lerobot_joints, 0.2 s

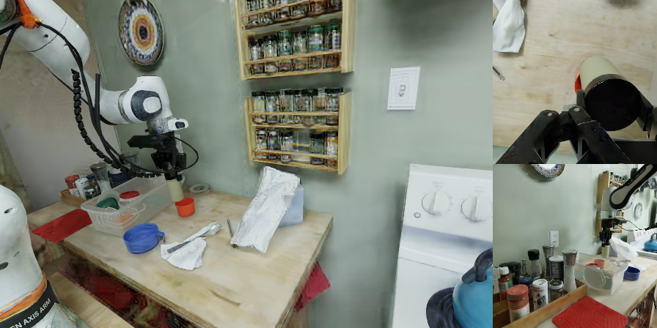R joints 2 -1 9 -135 -1 136 4, 500 94 170, 3 -1 -100, -13 99 -1, 50. Camera -55 -611 502, 78 53 -34, 54 -84 -9
{"j1.pos": 1.5, "j2.pos": -1.3, "j3.pos": 9.5, "j4.pos": -134.5, "j5.pos": -1.4, "j6.pos": 135.8, "j7.pos": 3.5, "grip.pos": 56}

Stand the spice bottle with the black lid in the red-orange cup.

{"j1.pos": 1.5, "j2.pos": 3.7, "j3.pos": 9.4, "j4.pos": -128.6, "j5.pos": -1.5, "j6.pos": 133.0, "j7.pos": 3.0, "grip.pos": 10}
